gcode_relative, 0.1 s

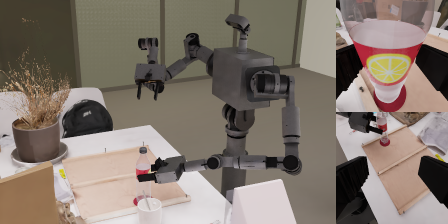R 418 -37 355, 34 58 -74, 86 -50 0, 71. L 536 296 139, 75 -58 -31, -61 -79 1, 71. Camera 942 1673 928, -32 -88 -34, -94 35 0

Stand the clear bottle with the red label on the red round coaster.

T1 G91 G1 X0.0 Y0.0 Z0.0 A0.0 B0.0 C0.0 S72.0
T2 G91 G1 X-5.1 Y0.5 Z2.4 A0.0 B0.0 C0.0 S72.0
